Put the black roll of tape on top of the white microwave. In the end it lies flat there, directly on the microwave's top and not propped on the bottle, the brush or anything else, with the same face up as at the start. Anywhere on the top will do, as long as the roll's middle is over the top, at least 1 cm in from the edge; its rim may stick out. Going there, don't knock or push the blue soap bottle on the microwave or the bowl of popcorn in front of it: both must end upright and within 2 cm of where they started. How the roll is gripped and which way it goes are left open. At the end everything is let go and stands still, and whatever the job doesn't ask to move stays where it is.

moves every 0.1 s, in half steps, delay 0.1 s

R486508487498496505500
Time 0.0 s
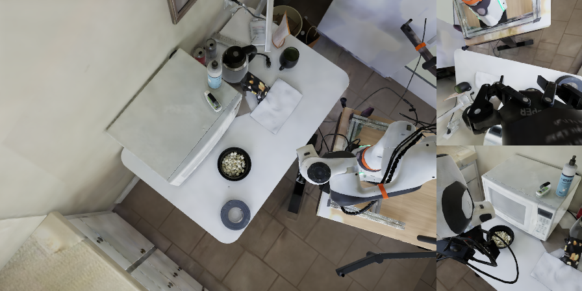C580 R597820284518597518457524413088e698716283

R471516472498492513500
R455528454499490514500
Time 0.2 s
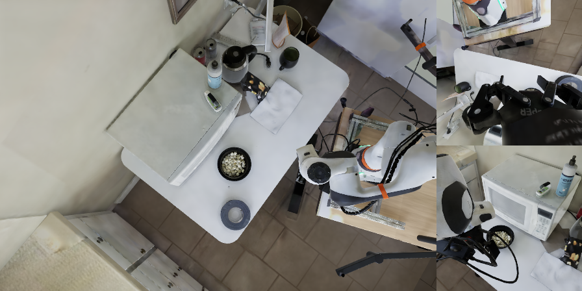C580 R595821283514597518458523412088e698716283

R444538439499488514500
R442540434499490514500
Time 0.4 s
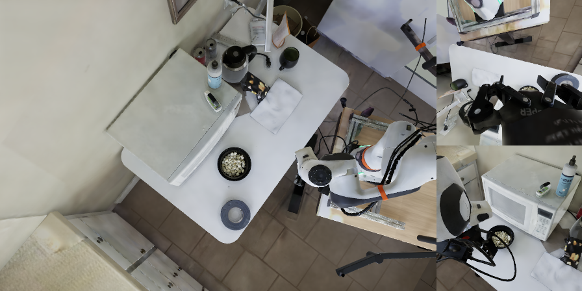C580 R591824279510598518460521410088e695715283

R436542432498492513500
R430542433498492513500
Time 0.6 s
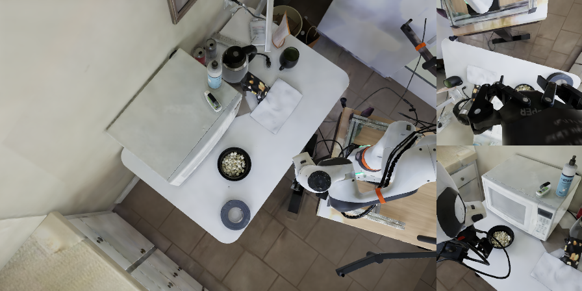C580 R588826275507598518462519410088e693715283

R424540432500492513500
R441526450500496509500
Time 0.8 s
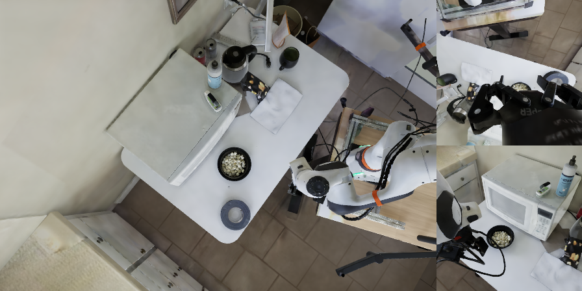C580 R584829271503598517463517409088e688715283

R440526448500496509500
R437526446499494510500
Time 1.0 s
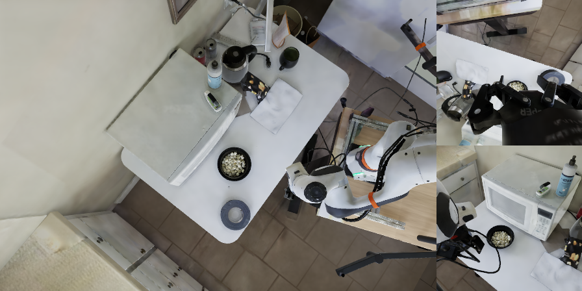C580 R581832267501598517464516408088e684714284

R426532438498494513500
R423538433498492513500
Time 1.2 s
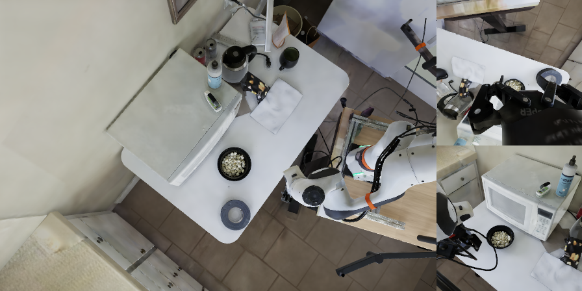C580 R576834262496598517467515407088e678714285

R419542430498494513500
R419544430498494513500
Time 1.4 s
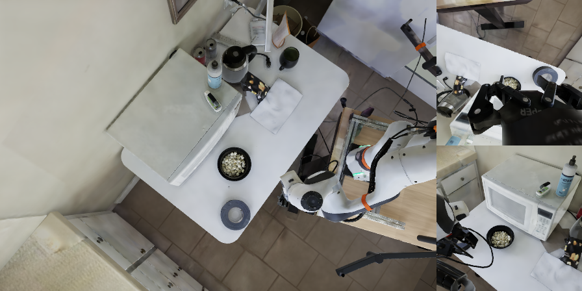C580 R572837259493598517468514406088e674715285

R416546429495494512500
R416546429495494512500
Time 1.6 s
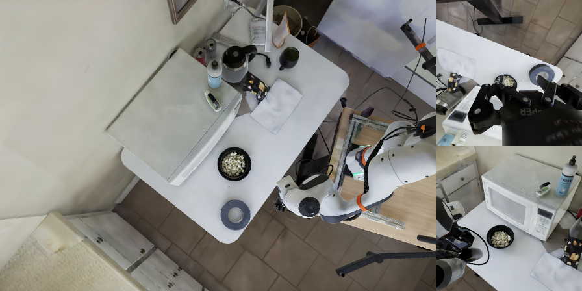C580 R567840254489598517470513406088e667716287

R416548429495494512500
R437534447496496509500
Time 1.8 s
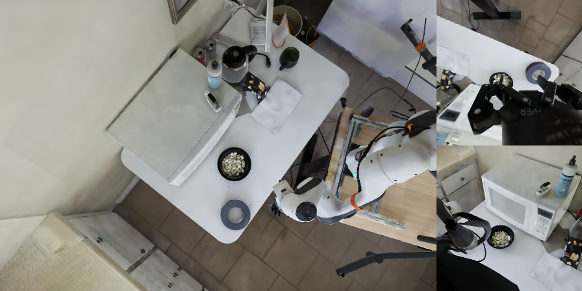C580 R562843250486598516471512405088e660717288

R440538444496496509500
R438538440497494511500
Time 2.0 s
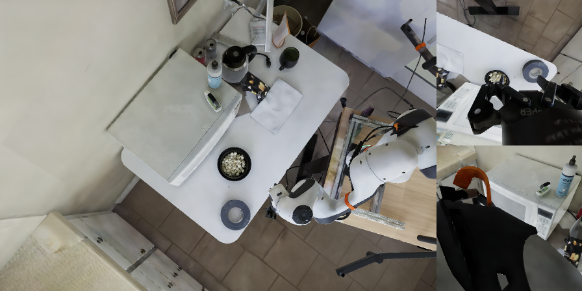C580 R559846247484598515473510404088e654719289

R430542433498494513500
R444534446496496509500
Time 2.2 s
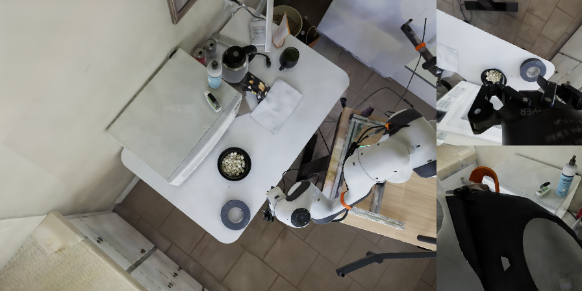C580 R555849243480597515475509404088e649721290

R440542448496496509500
R436546448497496511500
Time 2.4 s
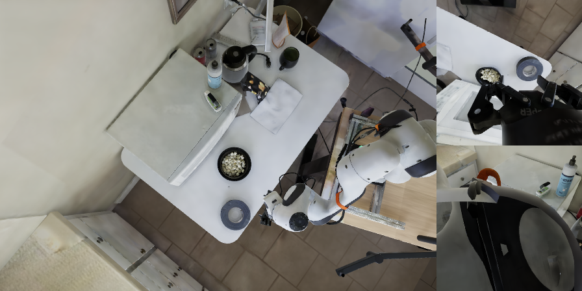C580 R552851239479597513476508403088e645724290

R427552441499494514500
R442540452499496510500
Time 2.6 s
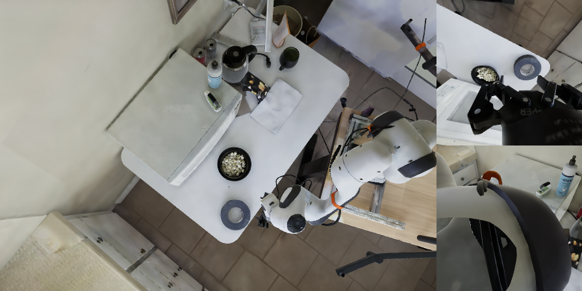C580 R548855236475596513477507403088e640727290

R443546449497496511500
R437550447498494513500
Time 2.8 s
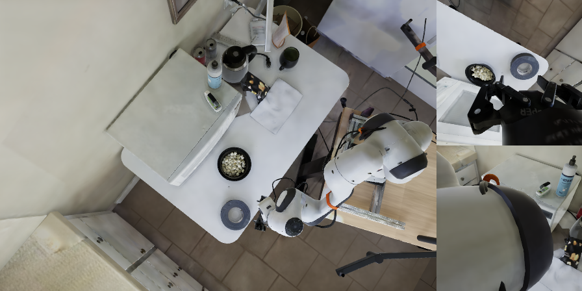C580 R545859232473596512479506402088e635730288

R429556445497492515500
R429566440497492515500
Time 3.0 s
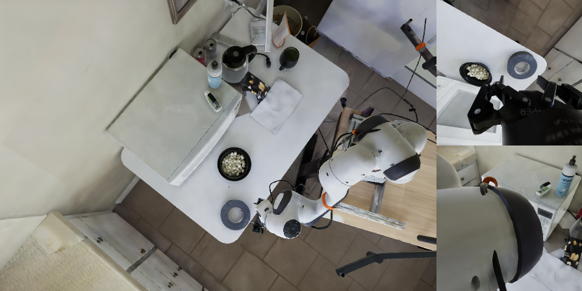C580 R542861230470595511481505402088e632733287

R428572439497492515500
R427576440497492515500
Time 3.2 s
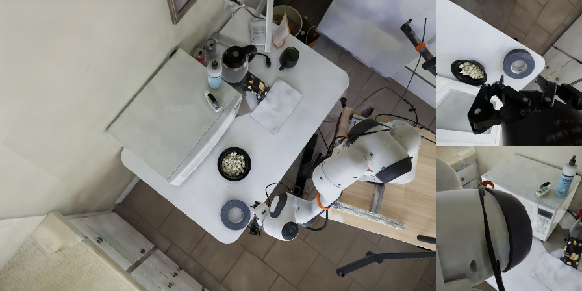C580 R537868225466594509484504401088e626738285

R430580442498492517500
R433576448498494517500
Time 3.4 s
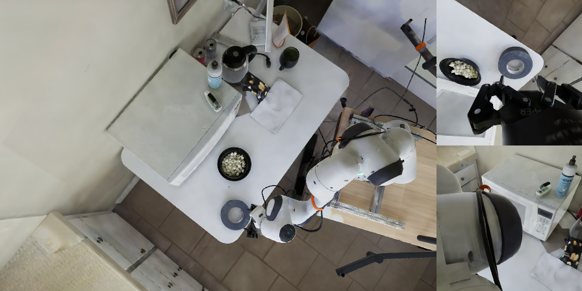C580 R535872222464593508485503401088e623742283

R440570453499494514500
R446558459498494513500
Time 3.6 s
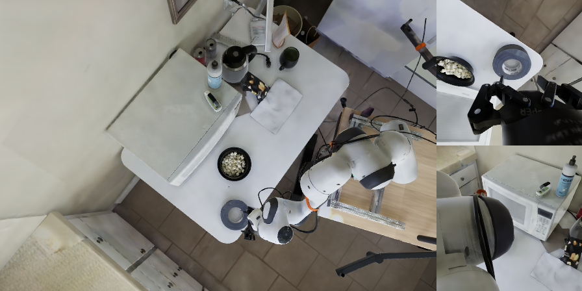C580 R531879219461592507487503401088e619748280

R456536469497496511500
R462528475498496513500
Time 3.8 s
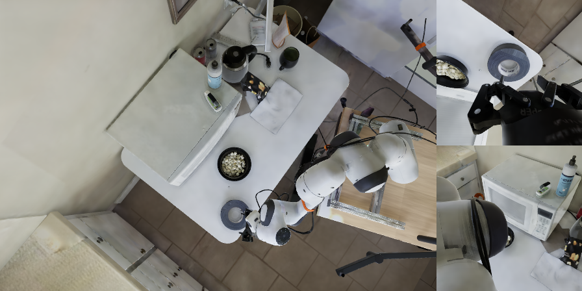C580 R530882217460591507488502401088e618750279

R466524480498496513500
R470522482499496512500
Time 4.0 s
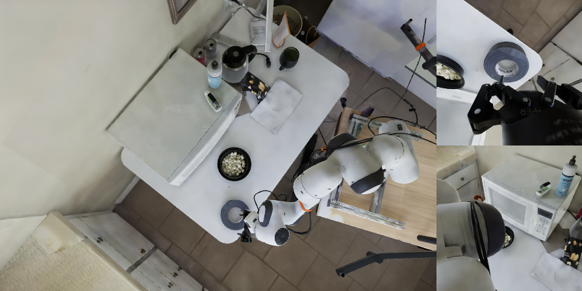C580 R528884216458590506489501401088e616753277

R473520483499498510500
R475518484499498510500
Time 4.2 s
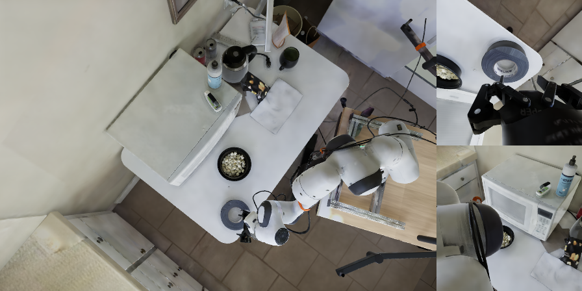C580 R527886216457590506490501401088e616754276

R475516484499498510500
R475516484499496510500
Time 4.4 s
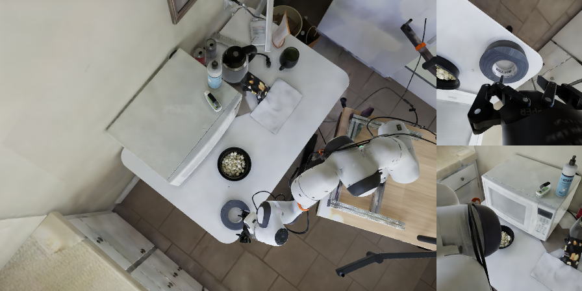C580 R527887215456589505490501400088e615755276

R475516484498496508500
R479512486498498508500
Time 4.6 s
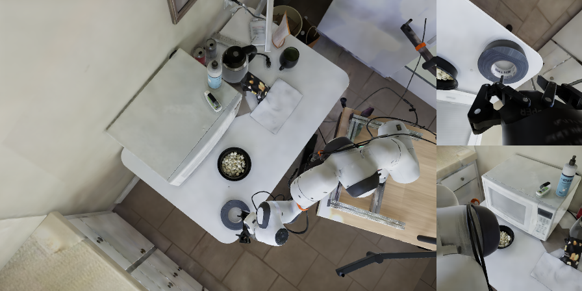C580 R526889215455589505491501400088e615757275

R481506490498498505500
R482500492498500505500
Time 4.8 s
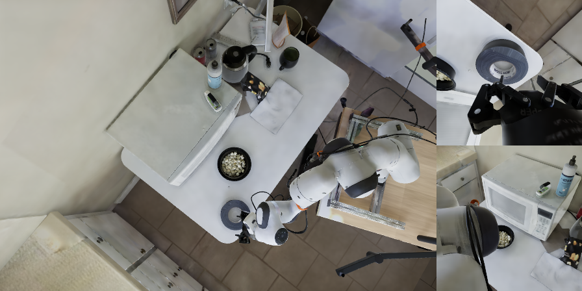C580 R526889214454589504492501400088e615757275

R484498491
R484496491
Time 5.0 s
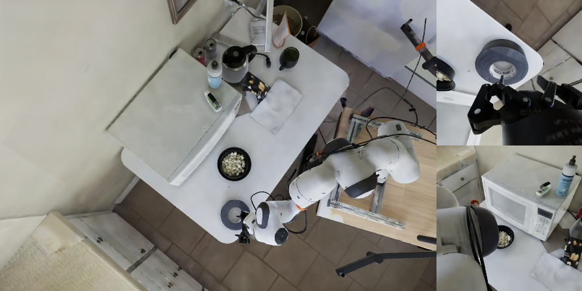C580 R526889214454589504491501400088e614757274

R486498491
R487498493
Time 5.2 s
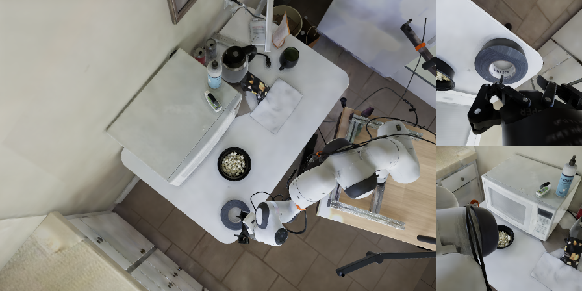C580 R525889214453588504491500400088e614757274

R493500495
R495500498
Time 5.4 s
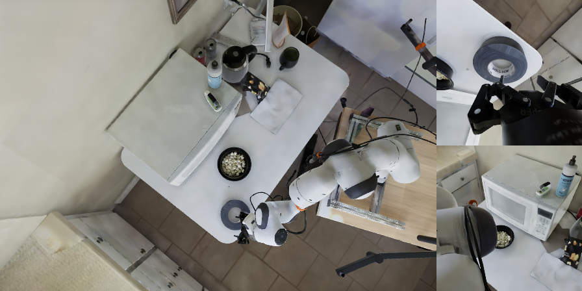C580 R524889213453588504492500400088e614758273

hold
hold
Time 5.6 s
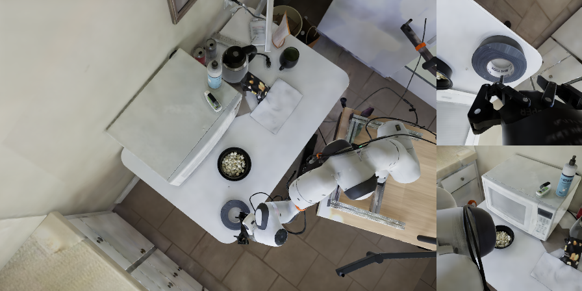C580 R524889213452588504492500400088e614758273

hold
hold
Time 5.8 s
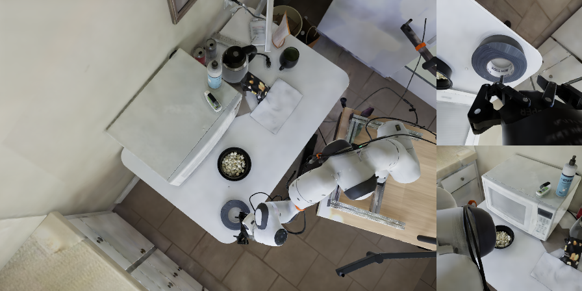C580 R524889213452588504492500400088e614759273

hold
R497520499
R495538498
R494538497
R494542497
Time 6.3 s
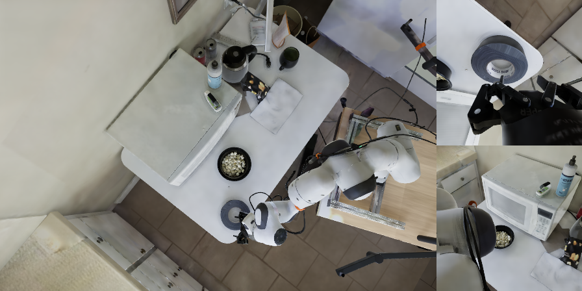C580 R524892214452588504492500400088e613760273

R493540495
R493536495
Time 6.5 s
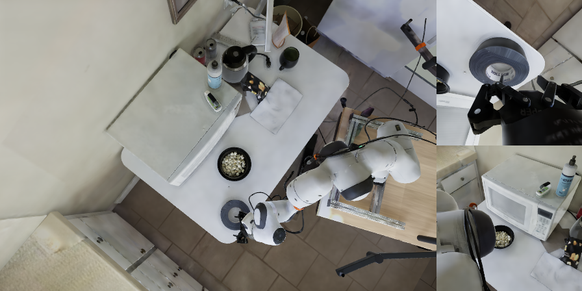C580 R523896214453588504492500400088e612763272

R494532494
R495528496
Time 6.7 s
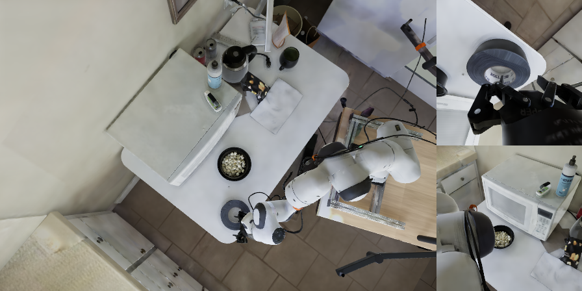C580 R523898214453588504492500400088e612764272

R495522496
R495520496
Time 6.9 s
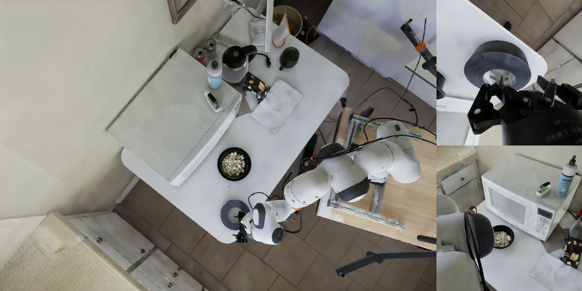C580 R523900213453588504492500400088e611766271

R495520496
R496518497
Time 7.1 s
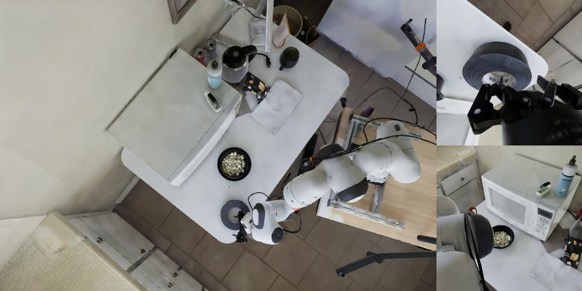C580 R523901213453588504492500400088e611767271

R496514497
R496508497
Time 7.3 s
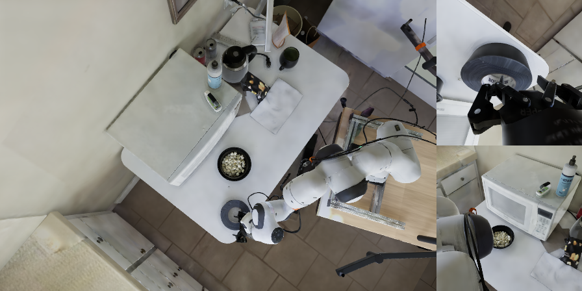C580 R523902213453588504492500400088e611768271

R496502497
R496500497
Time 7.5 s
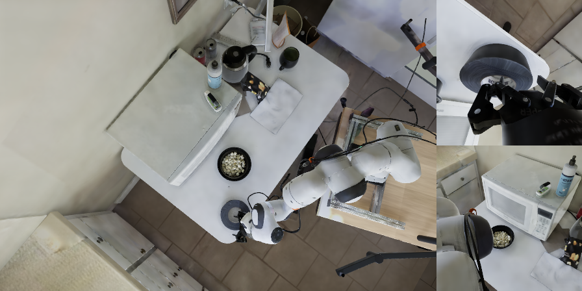C580 R523903213453588504492500400088e611768270

R496498497
hold
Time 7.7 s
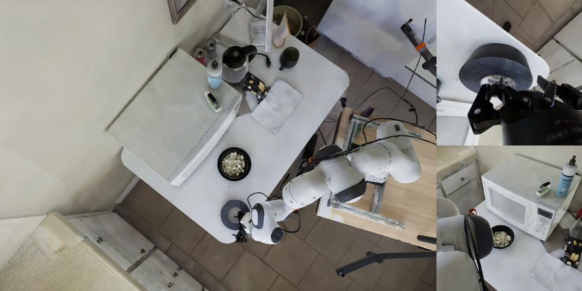C580 R523903213452588504492500400088e611768270

hold
hold
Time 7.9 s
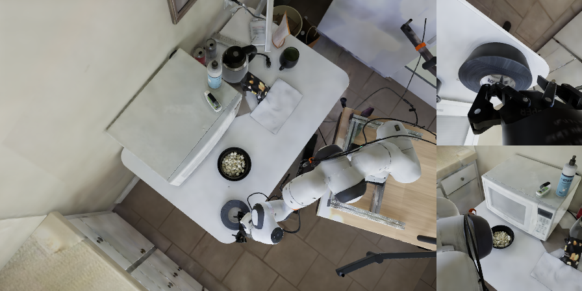C580 R523903213452588504492500400088e611768270

hold
hold
R500500500500500500460
